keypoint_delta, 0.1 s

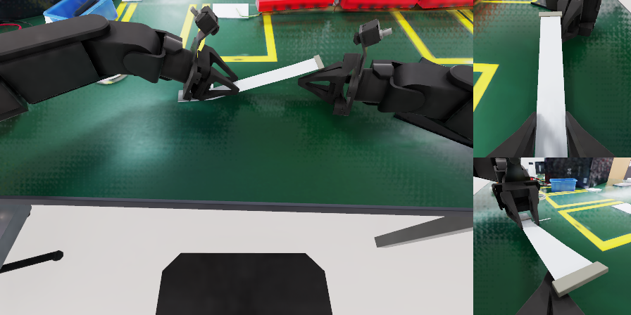R 134 287 336, -92 21 33, 34 2 94, 0. L -8 293 338, 88 47 7, 8 0 -100, 31. Base. Camera 321, 0 87 50, 100 0 0

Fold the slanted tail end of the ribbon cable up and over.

R484496504501505498501505498 L500499500500500505500500496 B500500500
